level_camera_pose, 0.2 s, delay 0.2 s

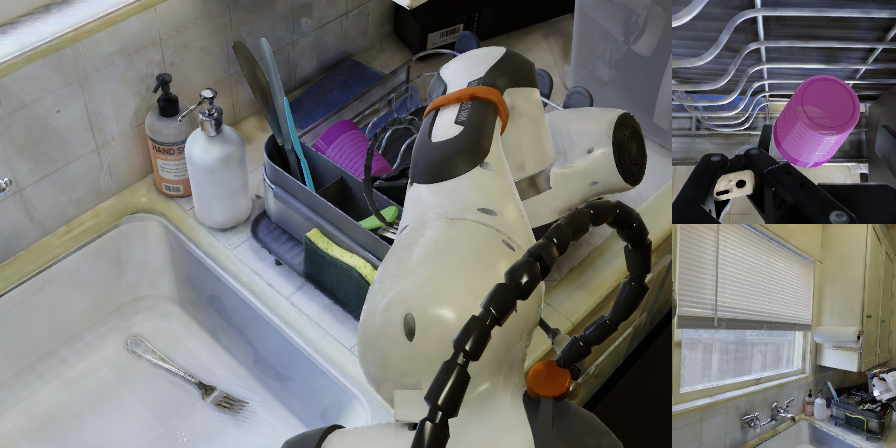R 71 757 802, -58 60 55, -69 0 -73, 77. Camera 868, 0 73 68, 100 0 0
R518689451442560555431500427077

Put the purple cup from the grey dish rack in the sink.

R513694456443559557430502428076
